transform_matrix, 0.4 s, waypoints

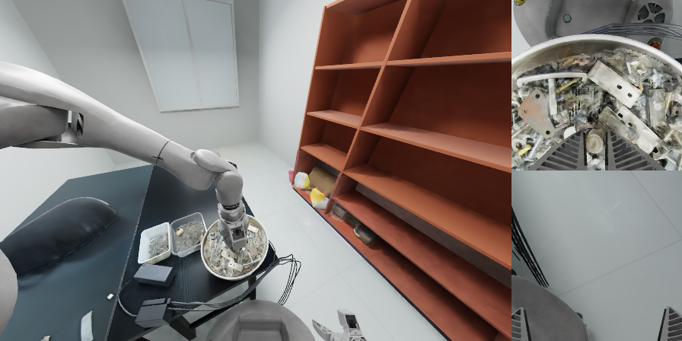R 203 -283 -177, 50 -2 -87, 0 -100 2, 119. L 355 99 118, 0 0 -100, -34 94 0, 17. Base. Camera 49 23 675, 84 1 -54, 1 -100 0
right matrix: 0.867 -0.003 0.498 0.203 0.007 -1.000 -0.018 -0.283 0.498 0.019 -0.867 -0.177; gripper: 0.119
left matrix: -0.939 -0.343 0.002 0.355 -0.343 0.939 -0.001 0.099 -0.002 -0.002 -1.000 0.118; gripper: 0.017
base: 0.000 0.000 0.000

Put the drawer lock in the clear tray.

right matrix: 0.867 -0.001 0.498 0.203 0.009 -1.000 -0.018 -0.283 0.498 0.020 -0.867 -0.177
left matrix: -0.966 -0.257 -0.006 0.359 -0.257 0.966 0.005 0.138 0.004 0.007 -1.000 0.151; gripper: 0.000
